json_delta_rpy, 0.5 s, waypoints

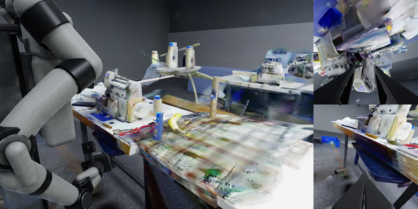R 133 -11 -50, 55 83 0, 81 -54 22, 0. L 300 404 167, 79 -22 -57, 44 85 29, 39. Camera -171 -732 388, 63 73 -28, 76 -65 0

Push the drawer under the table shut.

{"right": {"position": {"x": -3.2, "y": 14.1, "z": -11.5}, "rotation": {"roll": 1.8, "pitch": 2.3, "yaw": -1.6}}, "left": {"position": {"x": 0.0, "y": -0.1, "z": 0.0}, "grip": 0.44}}
